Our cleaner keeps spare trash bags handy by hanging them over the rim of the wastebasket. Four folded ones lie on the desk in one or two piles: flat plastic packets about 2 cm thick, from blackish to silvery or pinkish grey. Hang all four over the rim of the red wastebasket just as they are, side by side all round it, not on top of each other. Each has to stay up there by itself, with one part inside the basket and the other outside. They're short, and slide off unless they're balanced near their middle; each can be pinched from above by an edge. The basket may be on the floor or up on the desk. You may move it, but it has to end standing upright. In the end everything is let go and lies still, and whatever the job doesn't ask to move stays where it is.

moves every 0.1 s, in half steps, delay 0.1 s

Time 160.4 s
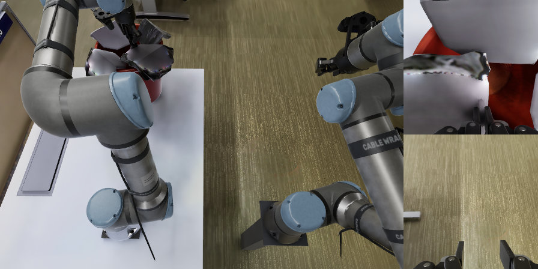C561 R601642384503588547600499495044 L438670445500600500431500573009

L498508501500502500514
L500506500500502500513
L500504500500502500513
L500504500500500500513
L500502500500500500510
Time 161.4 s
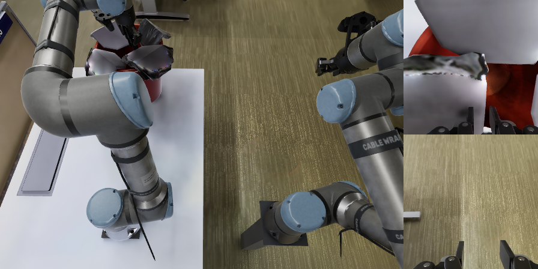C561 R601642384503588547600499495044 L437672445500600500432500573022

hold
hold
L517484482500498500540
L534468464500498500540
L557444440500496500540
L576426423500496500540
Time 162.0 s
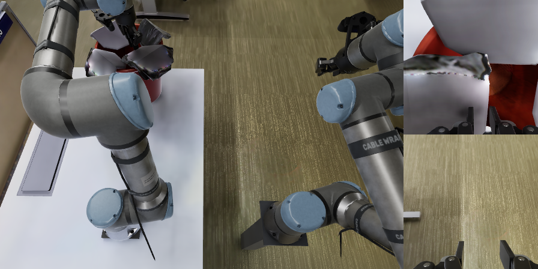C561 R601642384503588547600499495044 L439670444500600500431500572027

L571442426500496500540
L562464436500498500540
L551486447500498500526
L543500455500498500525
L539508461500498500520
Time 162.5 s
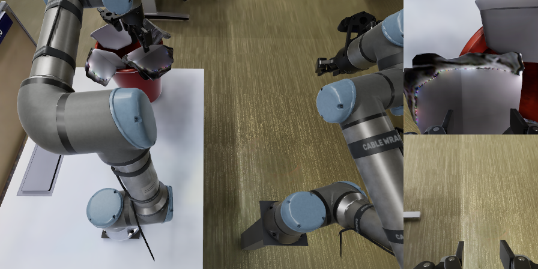C561 R601642384503588547600499495044 L448664434500600500430500571073

L531510469500498500508
L525520477
L517528484
L514536487
L509534490
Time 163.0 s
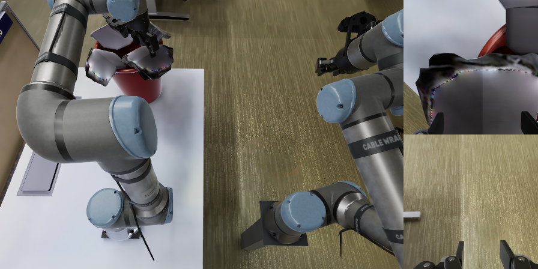C561 R601642384503588547600499495044 L452666430500600499429500570087

L506538493
L505540497
L502538499
L502536499
L502534501
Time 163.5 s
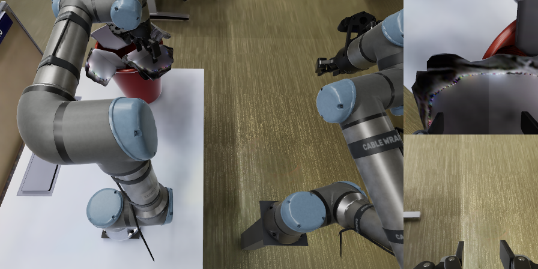C561 R601642384503588547600499495044 L453672429500600499429500570087

L502530501
L502526501
L502520499500502500488
L502514499500502500488
L502508499500502500479
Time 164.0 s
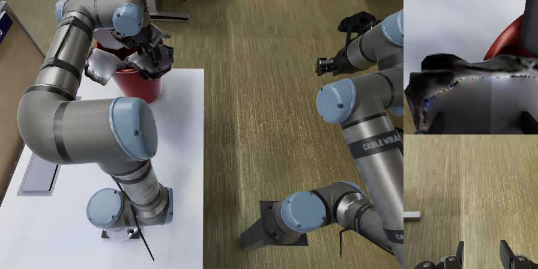C561 R601642384503588547600499495044 L453676429500600500429500570087

L502502499500500500479
L502498501500500500479
L502496501500500500484
L500494500500500500489
L500494500500500500493
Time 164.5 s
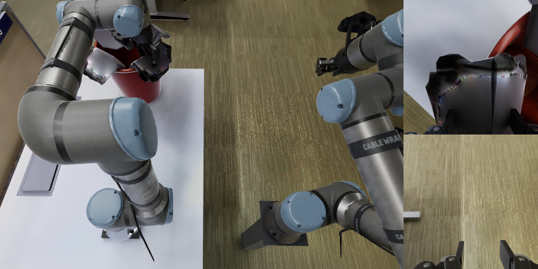C561 R601642384503588547600499495044 L453676429500600500429500570065

L500490500500500500512
L500488500500500500515
L500464500500500500516
L500440500500500500516
L499406502500500500520
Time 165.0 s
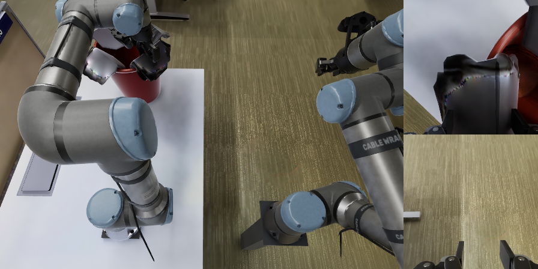C561 R601642384503588547600499495044 L453675429500600499429501570071

L499380502500500500512
L489360512502500501512
L480352520502500501512
L470360529500500500505
L462368535
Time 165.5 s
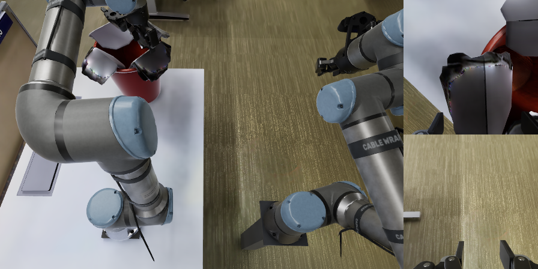C561 R601642384503588547600499495044 L452658430500600500429500570087

L462390535
L462406534
L473436524
L481458516
L489476510
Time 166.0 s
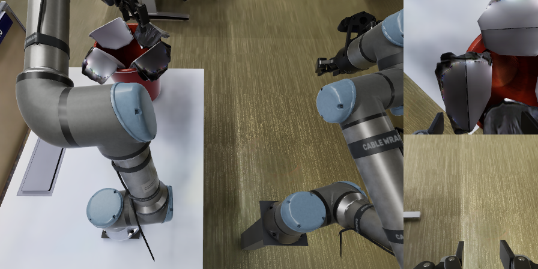C561 R601642384503588547600499495044 L447642435500600499429501570087

L495488505
L497494503
L498496501
hold
hold
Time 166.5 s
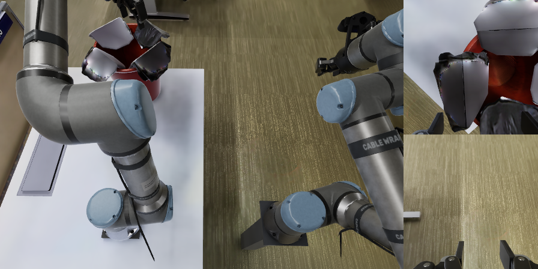C561 R601642384503588547600499495044 L446640436500600499429501570087

hold
hold
hold
hold
hold
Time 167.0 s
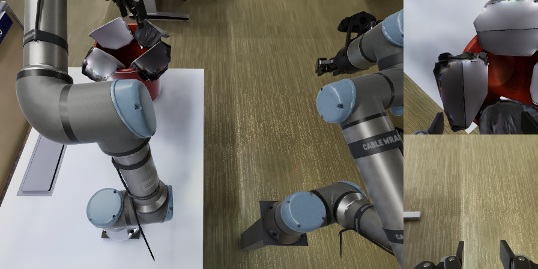C561 R601642384503588547600499495044 L446640436500600499429501570087

hold
hold
hold
hold
hold
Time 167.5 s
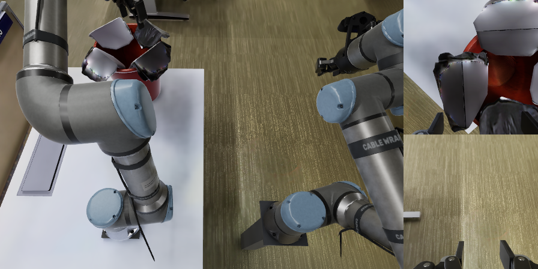C561 R601642384503588547600499495044 L446640436500600499429501570087

hold
hold
hold
hold
hold
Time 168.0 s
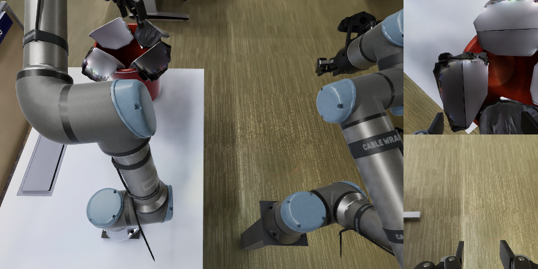C561 R601642384503588547600499495044 L446640436500600499429501570087

done
